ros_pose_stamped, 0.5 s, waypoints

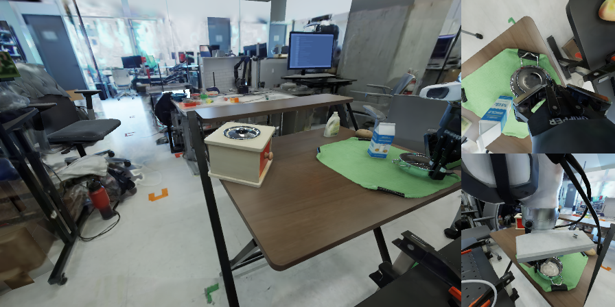R 448 -143 23, 0 0 -100, -88 47 0, 9. Camera 260 448 288, 84 -29 -46, -34 -94 -3
pose: {position: {x: 0.4479, y: -0.1431, z: 0.0234}, orientation: {x: -0.514, y: 0.858, z: 0.001, w: 0.002}}
gripper: {position: 0.0091}

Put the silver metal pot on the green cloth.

pose: {position: {x: 0.4470, y: -0.1428, z: 0.0451}, orientation: {x: -0.515, y: 0.857, z: 0.003, w: 0.001}}
gripper: {position: 0.0440}
